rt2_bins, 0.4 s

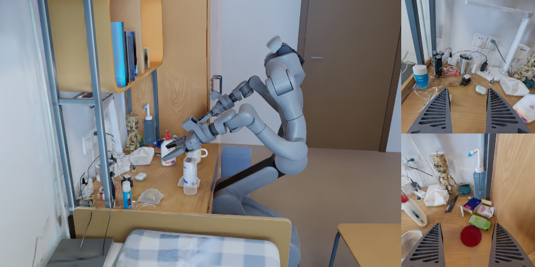R 408 -250 160, 79 11 -61, 5 -99 -11, 114. L 467 287 197, 85 -9 -52, 3 -97 22, 85. Camera 108 1778 843, 13 -93 -34, -99 -14 0

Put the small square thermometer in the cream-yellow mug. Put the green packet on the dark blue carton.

0 158 123 100 122 142 86 14 209 114 99 146 156 91 130
